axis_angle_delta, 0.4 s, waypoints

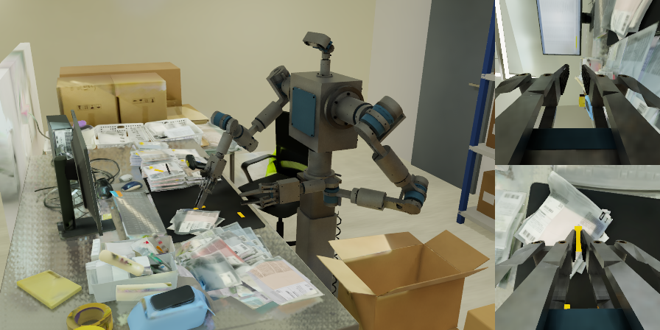R 530 -49 70, 44 6 -90, 13 -99 0, 7. L 416 185 176, 99 -7 -7, -7 1 -100, 24. Camera 953 1672 886, -33 -88 -34, -94 35 0

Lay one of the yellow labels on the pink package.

right position: 4.7 0.9 -2.6; rotation: -0.70 -0.72 0.01 0.1; gripper: 0.3
left position: 0.0 0.0 0.0; gripper: 2.5
